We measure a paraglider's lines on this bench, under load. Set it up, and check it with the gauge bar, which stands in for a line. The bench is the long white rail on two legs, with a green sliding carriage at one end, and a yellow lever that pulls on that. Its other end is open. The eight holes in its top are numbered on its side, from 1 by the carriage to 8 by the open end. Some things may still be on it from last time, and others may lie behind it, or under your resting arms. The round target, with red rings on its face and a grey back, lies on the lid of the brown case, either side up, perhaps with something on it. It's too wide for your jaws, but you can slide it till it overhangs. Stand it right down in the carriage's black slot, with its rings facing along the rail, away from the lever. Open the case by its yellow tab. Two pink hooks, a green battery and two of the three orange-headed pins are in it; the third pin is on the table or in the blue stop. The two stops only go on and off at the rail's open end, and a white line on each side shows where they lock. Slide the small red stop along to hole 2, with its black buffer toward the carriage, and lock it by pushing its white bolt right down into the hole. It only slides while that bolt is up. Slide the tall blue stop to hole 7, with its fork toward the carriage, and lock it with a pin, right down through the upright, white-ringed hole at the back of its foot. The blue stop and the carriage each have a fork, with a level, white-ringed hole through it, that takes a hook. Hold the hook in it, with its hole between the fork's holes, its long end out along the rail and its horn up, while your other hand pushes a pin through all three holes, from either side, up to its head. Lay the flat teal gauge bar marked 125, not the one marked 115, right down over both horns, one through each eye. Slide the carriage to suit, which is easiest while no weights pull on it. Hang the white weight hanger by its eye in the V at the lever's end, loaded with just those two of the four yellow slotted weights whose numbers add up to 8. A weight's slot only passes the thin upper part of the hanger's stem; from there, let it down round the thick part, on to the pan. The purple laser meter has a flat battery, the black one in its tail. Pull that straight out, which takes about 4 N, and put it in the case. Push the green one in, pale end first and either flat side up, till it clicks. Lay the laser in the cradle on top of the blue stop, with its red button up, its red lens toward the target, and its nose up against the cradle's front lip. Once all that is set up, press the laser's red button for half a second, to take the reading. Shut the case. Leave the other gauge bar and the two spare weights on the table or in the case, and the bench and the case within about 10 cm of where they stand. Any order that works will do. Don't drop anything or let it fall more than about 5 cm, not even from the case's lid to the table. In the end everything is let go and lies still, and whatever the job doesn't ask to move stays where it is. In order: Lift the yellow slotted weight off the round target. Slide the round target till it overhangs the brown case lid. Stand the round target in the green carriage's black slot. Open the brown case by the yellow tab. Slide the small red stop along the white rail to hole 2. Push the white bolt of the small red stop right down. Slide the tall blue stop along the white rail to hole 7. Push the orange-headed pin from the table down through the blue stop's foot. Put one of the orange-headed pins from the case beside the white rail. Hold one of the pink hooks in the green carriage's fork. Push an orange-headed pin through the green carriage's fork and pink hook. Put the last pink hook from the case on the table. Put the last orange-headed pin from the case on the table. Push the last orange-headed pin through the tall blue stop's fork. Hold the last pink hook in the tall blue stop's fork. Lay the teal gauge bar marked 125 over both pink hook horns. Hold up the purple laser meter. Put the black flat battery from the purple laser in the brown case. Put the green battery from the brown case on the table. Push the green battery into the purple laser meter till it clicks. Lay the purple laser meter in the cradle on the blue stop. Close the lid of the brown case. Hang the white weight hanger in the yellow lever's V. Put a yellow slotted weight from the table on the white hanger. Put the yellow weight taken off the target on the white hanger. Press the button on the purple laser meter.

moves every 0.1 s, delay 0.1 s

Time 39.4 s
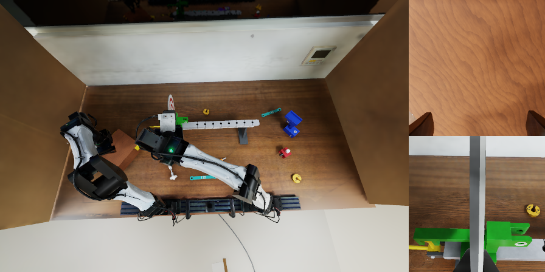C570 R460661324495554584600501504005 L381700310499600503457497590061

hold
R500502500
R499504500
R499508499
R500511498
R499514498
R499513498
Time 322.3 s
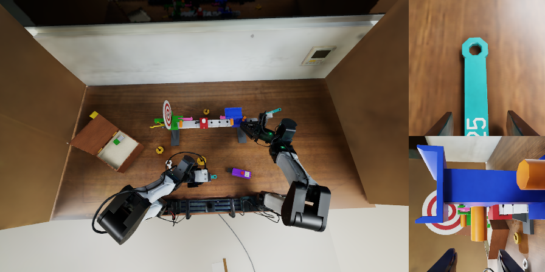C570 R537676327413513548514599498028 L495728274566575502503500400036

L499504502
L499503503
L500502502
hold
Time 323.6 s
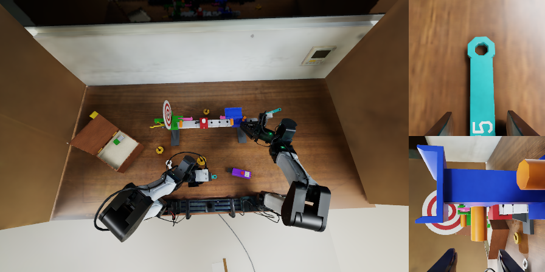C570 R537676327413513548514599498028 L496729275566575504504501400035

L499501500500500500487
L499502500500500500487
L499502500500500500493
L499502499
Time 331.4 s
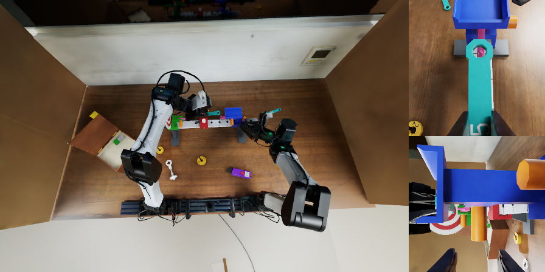C570 R537676327413513548514599498028 L499669338576565503504501400015

L500502500
L500502500
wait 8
L500504500
L501507500499500499490
L501509500
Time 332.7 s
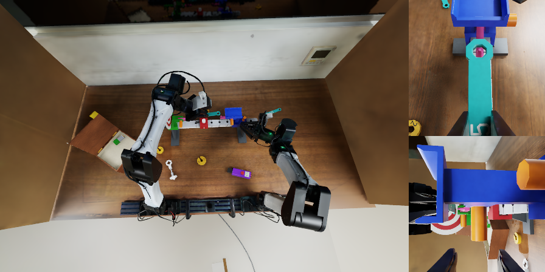C570 R537676327413513548514599498028 L499671338575566503504499400015

L501507500
L501503500
L504498500
L507496501
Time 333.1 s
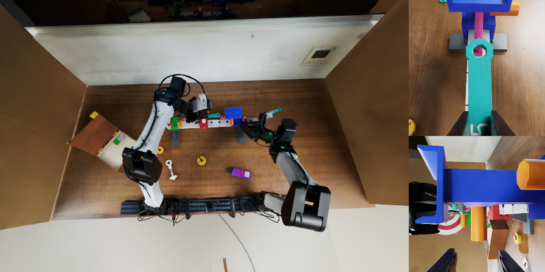C570 R537676327413513548514599498028 L499674338575566502504498400015

L510495500
L511496500
L509496500
L506496500
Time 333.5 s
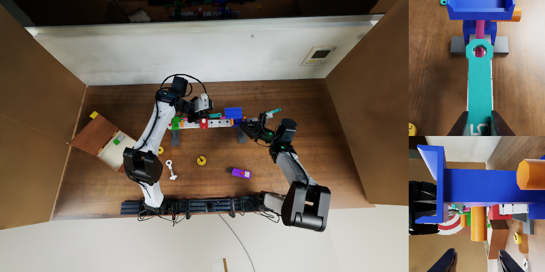C570 R537676327413513548514599498028 L501674338575566502504499400015

L504496501
L503496501
L503496501
L503496501
L503496501
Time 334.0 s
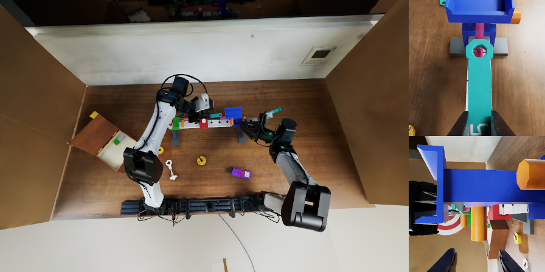C570 R537676327413513548514599498028 L501674338575566502504499400015

L503497501
L502497501
L501497501
L501497501
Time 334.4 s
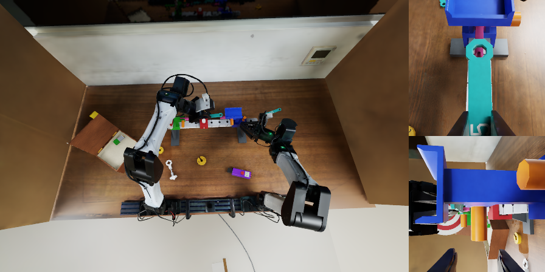C570 R537676327413513548514599498028 L502674338575566502504499400015

L501497501
L501497501
L501497501
L501497501
L500498500
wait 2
L500500500
L501500500500500501490
L501502500500500503490
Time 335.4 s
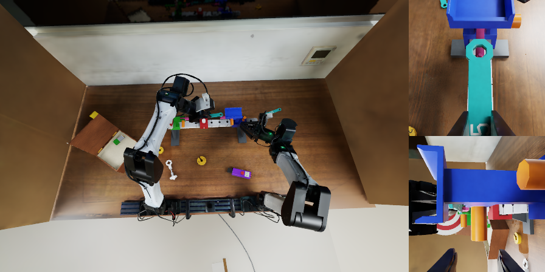C570 R537676327413513548514599498028 L502673338575566503504499400015

L501504500500500506490
L499508500499500508490
L498513501499499509490
L496516502499499510490
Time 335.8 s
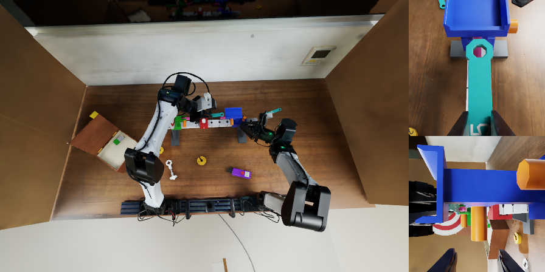C570 R537676327413513548514599498028 L503672338573568502503500400015

L496518502499499510490
L495516503499499509490
L495515503499499508490
L494513502499499506490
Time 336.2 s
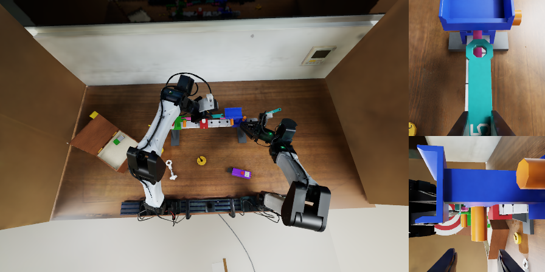C570 R537676327413513548514599498028 L504674338570571502503500400015

L494513502500499506490
L495513501499499505490
L494513501499499505490
L495513501499499505490
L495513501499499505490
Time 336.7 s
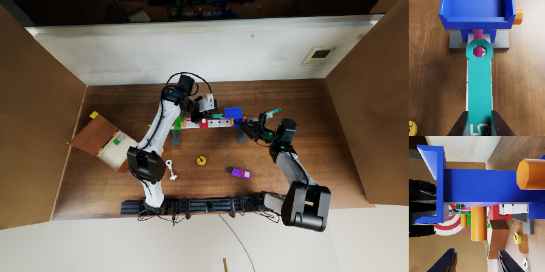C570 R537676327413513548514599498028 L503674338570572502503500400015

L495512501499500505490
L496510500499500503490
L497507499
L498503498
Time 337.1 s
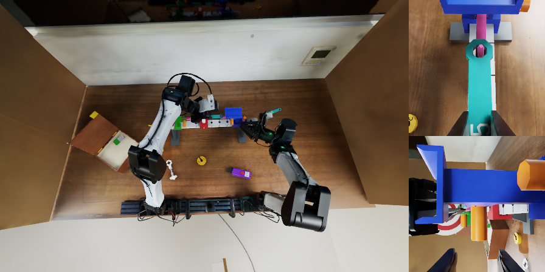C570 R537676327413513548514599498028 L503677339567574503504500400015

L498502498
L498502498
L498502498499500500532
L498502498499500500532
L499500499500500500520
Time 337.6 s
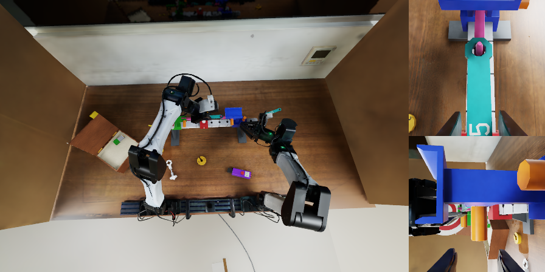C570 R537676327413513548514599498028 L502678338566575502504499400035

L499497501
L500496501
L500496501
L500496500
L500496500
L501496500
L501496500
L500497500
L500496501
L500497500
L501497500
L500497500
L500497501
L500497500
L501497500
L500497500
L500497500
L500497500
L501497500
L501497500
L500497501
L500498501
hold
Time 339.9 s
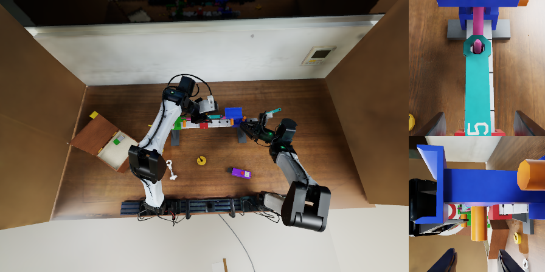C570 R537676327413513548514599498028 L502678338566575502503500400045

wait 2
R500502498501498498500 L486485499
R500503496502496496500 L472470498
R500503493506493492500 L476473502
R501498493512489489500 L486486507504500499500
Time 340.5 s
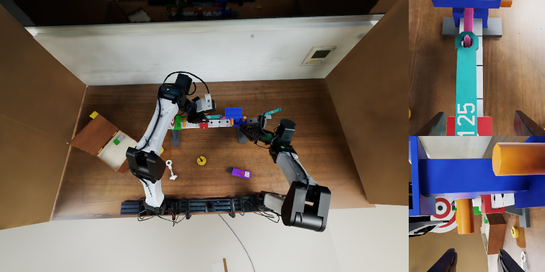C570 R536680325412518544515598490028 L497670337566575502505499400045

R502496492517487486506 L496501502
R502496493521485485506 L500504500
R502502492523482483506 L500504500
R503506491524480481500 L500504500
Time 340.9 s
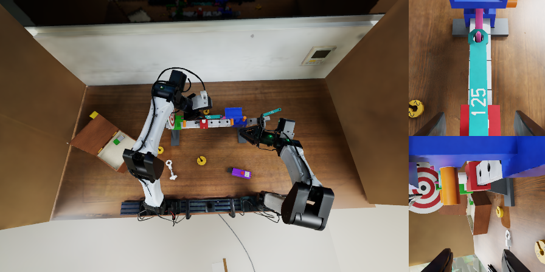C570 R536681318409528532527596493035 L496669338566575503504500400045

R504511488528476476507 L500504500
R504516485530472472506 L500504500
R505521483530469470507 L500504500
R506524480527468469505 L500504500
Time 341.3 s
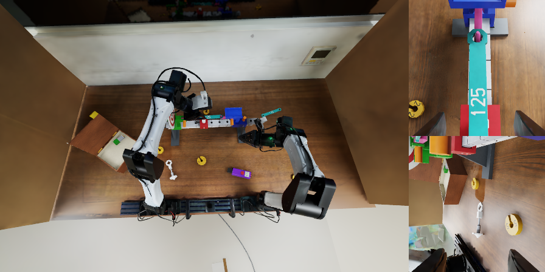C570 R537684312411541518543589512042 L496669338566575503503501400045

R505526477524466468508 L500504500
R505527475521467468506 L500504500
R507525474519467468507 L500504500
R508522472518468468505 L500504501
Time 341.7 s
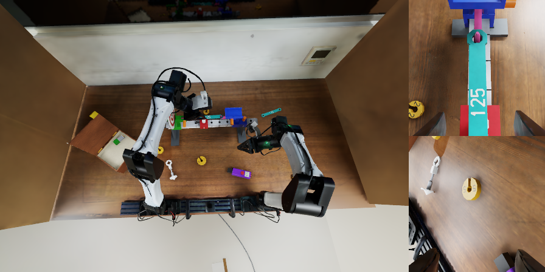C570 R537691303424565501558568545052 L496669338566575503503501400045

R508523470515469468505 L500504501
R509525467513470468500 L500504501
R511527467511471468500 L500503501
R512526468511472467500 L500503500
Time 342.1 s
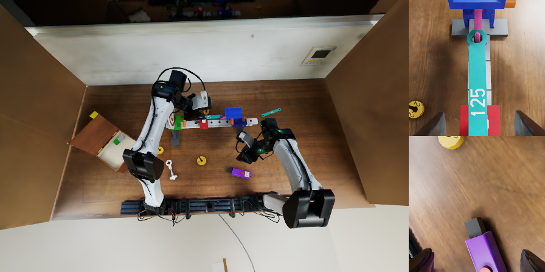C570 R537697293448585492555540573057 L496669338566575503503501400045

R513526470512473467500 L500503501
R514526471513474467500 L500502501
R515532476511478470500
R515536481510481473500
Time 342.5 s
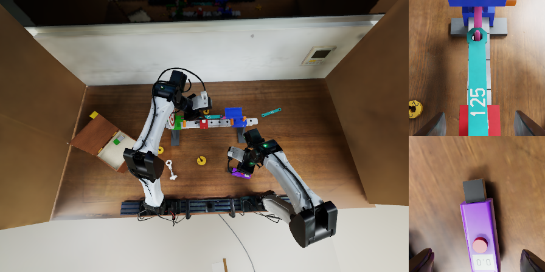C570 R538706281482598493533512594057 L496670338566575502503499400045

R514533489506490481500
R512525496504496488500
R509514500502500493500
R506508499500501495500
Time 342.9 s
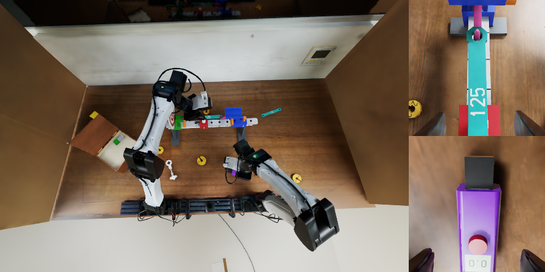C570 R541714279496600498525503597057 L496670338566575502503499400045

R504505498500501496500
R503504498499500497500
R502504497499500497500
R502504497499500497500
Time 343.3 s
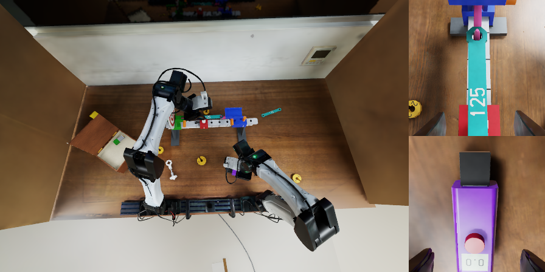C570 R541714279497600499525502597057 L496670338566575502503499400045

R502504497
R502503498
R501502499
hold
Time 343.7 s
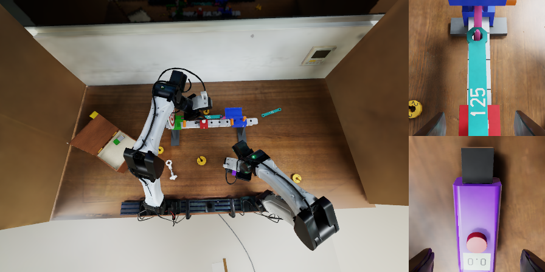C570 R542715279499600498525502597057 L496670338566575502503500400045

hold
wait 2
R499509500
R499516501
R501519499
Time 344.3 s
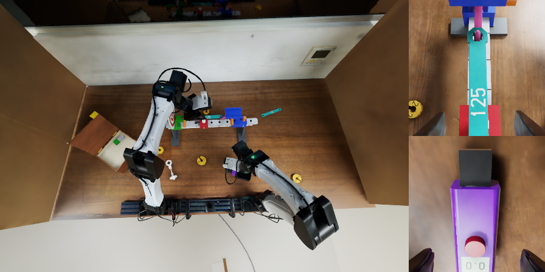C570 R541717279499600499525502597057 L496670338566575502503500400045

R501514498
R501511498
R500509499
R500509499
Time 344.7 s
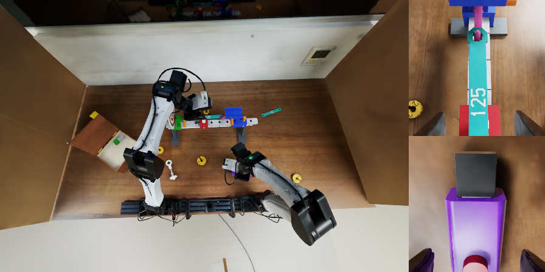C570 R541723279500600498525502597057 L496670338566575502503500400045

R500508500
R500508500
R500508499
R501507499
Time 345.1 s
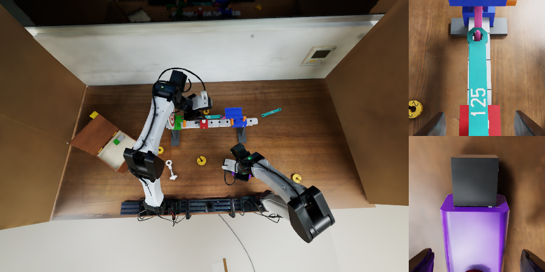C570 R541726279500600498525502597057 L496670338566575502503500400045

R501504499
hold
hold
hold
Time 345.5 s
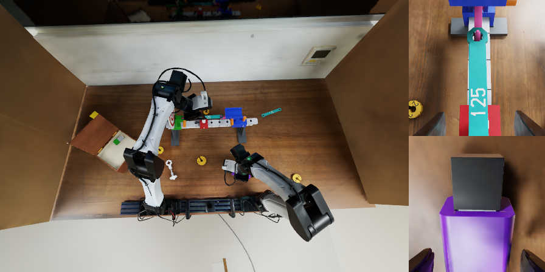C570 R542727278500600497525502597057 L496670338566575502503500400045

R500500501500500500469
R500500501500500500469
R500500501500500500484
R500500501500500500488
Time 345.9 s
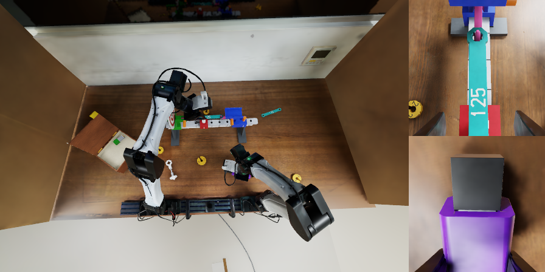C570 R542727278500600497525502597038 L496670338566575502503500400045

R500500501500500501488
R500500500500500500488
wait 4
R500494500 L498492499498496497500
R500488500 L497484498496492494500
R492470506505498506490 L493465494491483488500
R483452514511496512490 L491446489488475482500
R468439526521492523490 L489431480484471478500
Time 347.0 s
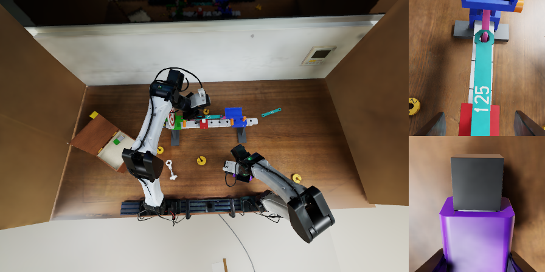C570 R542722277499600498524503597038 L494664339571570507516493402045

R460437530524489528490 L488426473480471475500
R458439526524487530490 L489431468476473473500
R456439525524486531490 L489438467473475471500
R456437522525485531490 L489441461470478470500
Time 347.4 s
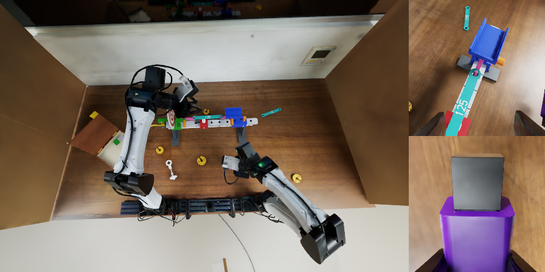C570 R532708286475595520517484597038 L489643333581555520538476411045

R457435521525484531490 L489441456468480469500
R458433519524484531490 L490444450466484470500
R459434516524484531490 L491449446464487470500
R459434513523483531490 L492460448461489472500
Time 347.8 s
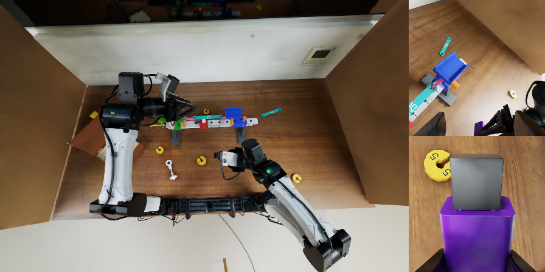C570 R518689297441569542514458590038 L484621319590533527542439433045

R461437509522483530490 L492469451459490473500
R463445505520483528490 L493483459457490477500
R465451503518483526490 L493494465455491480500
R467458503515484524490 L494509475454491484500
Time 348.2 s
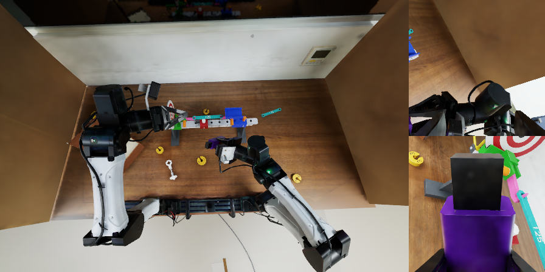C570 R505667305417529548519435573038 L481612304594521528531411465045

R470462503513484522490 L495521483454491488500
R477473500507487517490 L495535493454490493500
R482482496503489512490 L495543499456490497500
R489490493500492507490 L495549500458491502500
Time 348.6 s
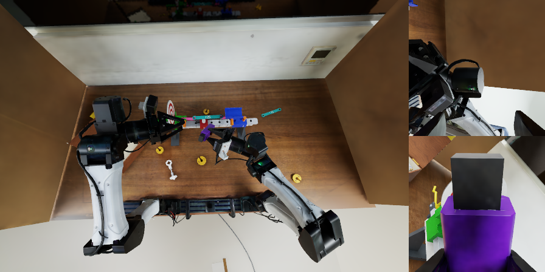C570 R498657310409505542525427564038 L480617300594524525523403507045

R493494492498494504490 L495554501458491505500
R496496492498496502490 L498556502461492507500
R497495493499497502490 L502556500464493508500
R497495494 L507543500474495507500
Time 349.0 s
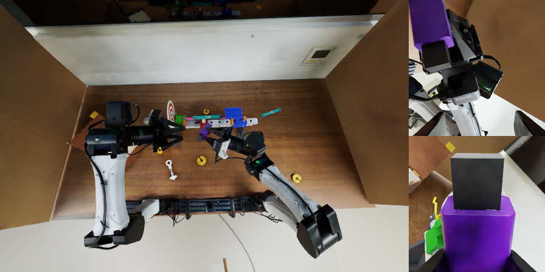C570 R496657309408502539526429565038 L479631299591537519524416548045

R497495494 L512532500483497505500
R498495495 L509521501491497503500
R499496497 L505515498493498502500
R500496498 L502510495495498502500
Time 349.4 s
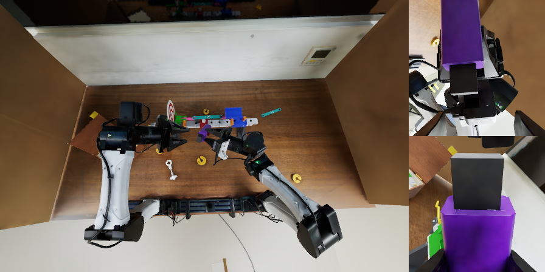C570 R495656308407502537525430567038 L481638300589542516525425561045

R501496498 L502507494497499502500
R501496499 L502507494498500502500
R501496499 L501508495
R501497499 L501506497
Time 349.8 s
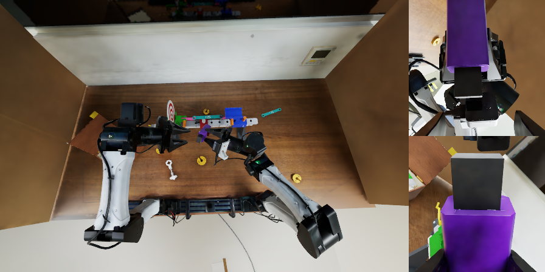C570 R495656308407501537525430566038 L482639299589543515525426563045

R500498500 L500504498
L500502499
hold
hold
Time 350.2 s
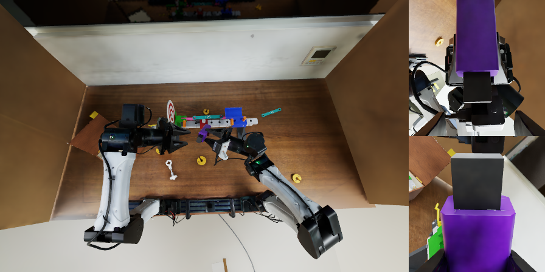C570 R495655308407501537525429566038 L482640299588544515526427563045

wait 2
L508505502
L515509503
L513509501
L510508501495498501500
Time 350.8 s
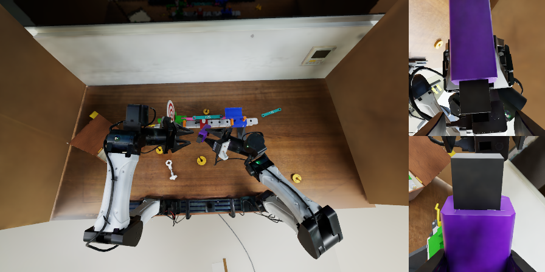C570 R495655308407501536525429566038 L485642299589544515527425560045

L510507502497498501500
L510507502
L506506501497498501500
L504505501497498500500
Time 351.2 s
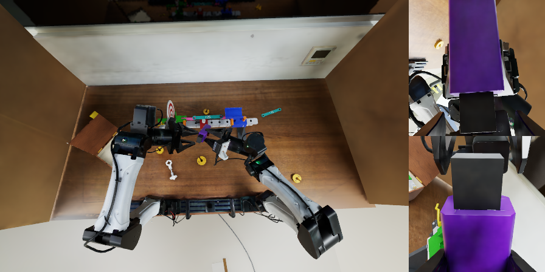C570 R495655308407501536525429566038 L489644300588544514527426561045

L505504502
L507505502
L507504501
L507505501
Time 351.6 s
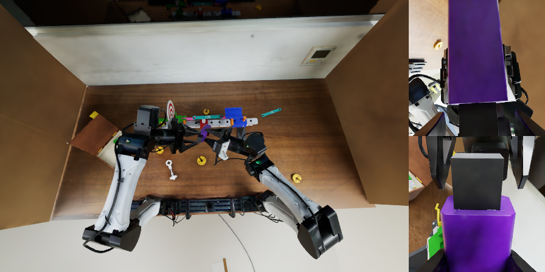C570 R495655308407501536525429566038 L491645300589544514527426561045

L504503501
L501502501
hold
hold
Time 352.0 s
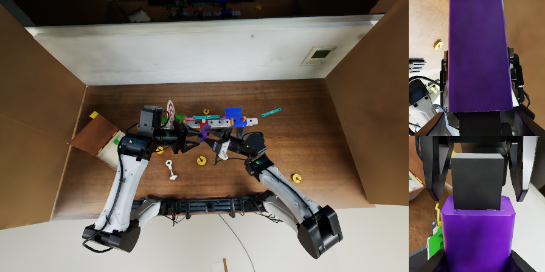C570 R495655308407501536525429566038 L492646300589544514527426562045

hold
L499500501500500501467
L500500501500500501467
L500499501500500500483
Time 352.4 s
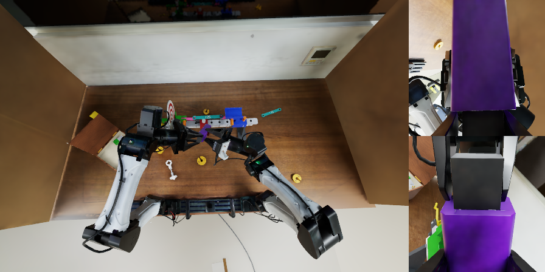C570 R495656308407501537525429566038 L492646300588545514527427563024

L500500501500500500489
L500500501500500500489
L500500501500500500489
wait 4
L499498499
L499497497
L497492494
L495488491
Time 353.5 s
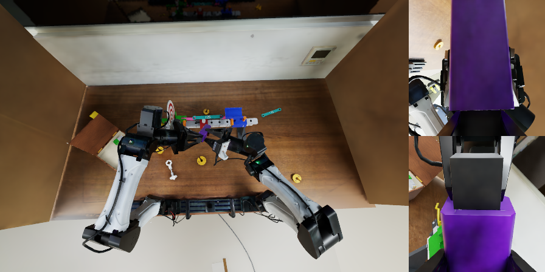C570 R495656308407501536525429566038 L492647300588545514527427563024

L494484489
R502499503 L495481487
R503499505500503500490 L494478485503500498490
R503500505500503499490 L494475483504501498490
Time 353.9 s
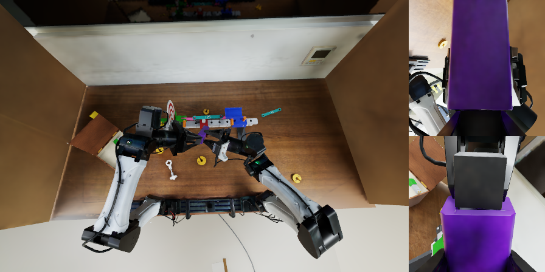C570 R494655306406500533523429567038 L491645298587548514528430565024

R504502505500503499490 L494473480504501497490
R506505507500504499490 L494472478504501496490
R507508508500505498490 L495474478504502496490
R508509510500506498490 L495474479505502495490
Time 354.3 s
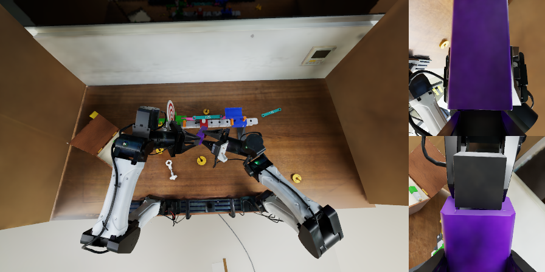C570 R492652304405498530522430567038 L490643296586549514529430566024

R510511512500507497490 L496475481505502495490
R510512513499507497490 L497477482505502495490
R511512513499507497490 L497477483505502495490
R511513514499507497490 L497477483505502495490
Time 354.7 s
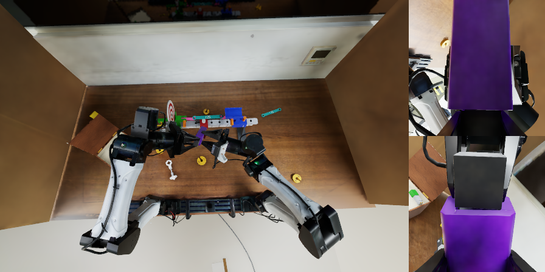C570 R492652303404498529522429567038 L490642296586549514529430566024

R511513514499507497490 L497478483505502495490
R511513514499507497490 L497478484505502495490
R511513514499508497490 L497478484504502495490
R511513514499508497490 L497478484505502495490
R509511511499506497490 L498482487504502496490
R507509509499505498490 L499486489503501497490
R506507508500504498490 L500489491502501497490
R506507508500504498490 L499489491502501497490
R505506507500503498490 L500492492
R504505505 L500494494501501499490
R502503504500502499490 L500497495500501499490
R501502502500501500490 L500499497500500500490
R501502502 L500500498
R501502502
R501502502
R501502502
R501502502
R501502502
R501502502
R501502501
R501502501
R501502501
R501502502
R501502502
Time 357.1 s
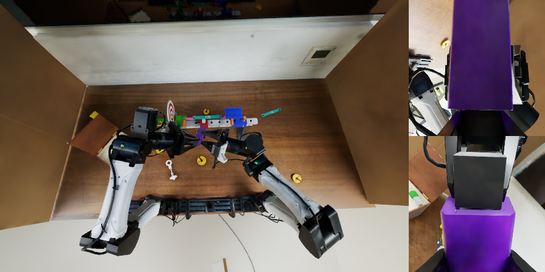C570 R492652303404498529522429567038 L489642295586549515529430565024

R501502502
R501502502
R501501501
R500500500 L500500500500498499490
R501502502 L500500500502496499490
R501503503 L501499500502495498490
R502505505499502499490 L502497498501497498490
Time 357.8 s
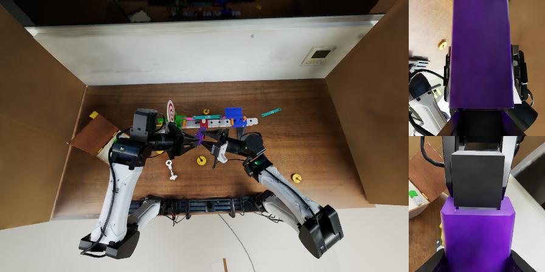C570 R492651303404497529522429566038 L489642295586548518526428564024

R502507507498503499490 L502496497
R503509508497504498490 L503495497500501498490
R503511510496505498490 L504493496501502497490
R504511511496506498490 L504491494501503496490
